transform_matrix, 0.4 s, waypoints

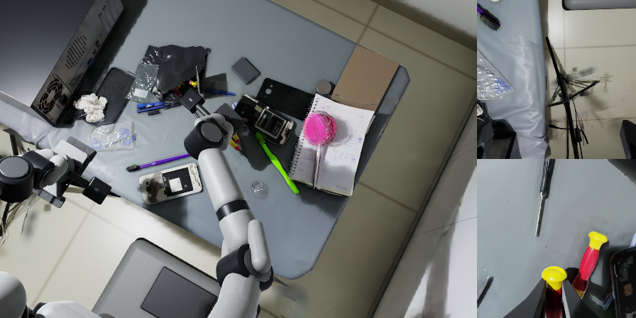R 513 75 46, 14 15 -98, 96 -26 10, 11. L 241 269 192, -2 -1 -100, -100 2 2, 89. Camera 220 -161 1438, 18 11 -98, 49 -87 -1
right matrix: 0.241 0.961 0.138 0.513 0.954 -0.261 0.151 0.075 0.181 0.096 -0.979 0.046; gripper: 0.011
left matrix: -0.022 -1.000 -0.016 0.241 -1.000 0.022 -0.014 0.269 0.014 0.015 -1.000 0.192; gripper: 0.089

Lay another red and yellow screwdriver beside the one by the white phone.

right matrix: 0.241 0.960 0.143 0.514 0.953 -0.262 0.153 0.075 0.184 0.100 -0.978 0.048; gripper: 0.000
left matrix: -0.021 -1.000 -0.015 0.241 -1.000 0.021 -0.014 0.269 0.014 0.014 -1.000 0.192
